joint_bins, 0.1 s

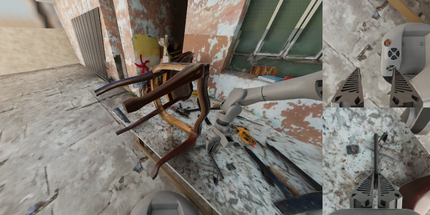R joints 57 -53 -141 -91 -39 51 26, 420 -299 28, -9 7 -99, -10 99 8, 13. L joints 111 8 -11 -115 -4 49 -11, -2 331 -242, 9 0 -100, 0 -100 0, 119. Base. Camera 53 25 653, 81 0 -58, -1 -100 0

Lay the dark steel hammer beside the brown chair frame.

134 124 123 132 145 128 140 0 128 128 128 128 128 128 128 252 128 128 128
